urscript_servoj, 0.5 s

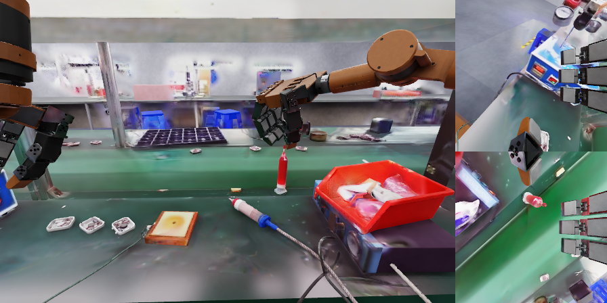R joints 44 83 -34 -54 -26 -21 144, 672 -169 175, -11 -34 -94, -99 15 6, 69, tips -133 -46 137, -172 -125 131, -147 -153 129, -123 -179 116. L joints -90 85 -143 105 -97 -98 112, 440 435 177, -47 14 -87, 0 99 16, 68, tips -131 55 133, -162 133 129, -137 160 128, -111 184 116. Torso joints 205. Base. Camera 72 1 364, 94 0 -35, 0 -100 0
servoj([0.7597, 1.4460, -0.5980, -0.9511, -0.4478, -0.3663, 2.5147]) # right
rq_move(101) # right
set_thumb([-0.133, -0.046, 0.137]) # right
set_index([-0.172, -0.125, 0.131]) # right
set_middle([-0.147, -0.153, 0.129]) # right
set_ring([-0.123, -0.179, 0.116]) # right
servoj([-1.5776, 1.4811, -2.4900, 1.8378, -1.6948, -1.7111, 1.9581]) # left
rq_move(111) # left
set_thumb([-0.131, 0.055, 0.133]) # left
set_index([-0.162, 0.133, 0.129]) # left
set_middle([-0.137, 0.160, 0.128]) # left
set_ring([-0.111, 0.184, 0.116]) # left
set_torso([0.205])
set_base([0.000, 0.000, 0.0000])

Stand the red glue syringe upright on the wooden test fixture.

servoj([0.6475, 1.4234, -0.6258, -1.0561, -0.4559, -0.2100, 2.4669]) # right
rq_move(102) # right
set_middle([-0.148, -0.153, 0.129]) # right
rq_move(112) # left
set_index([-0.163, 0.133, 0.129]) # left
set_base([0.000, 0.000, 0.0002])
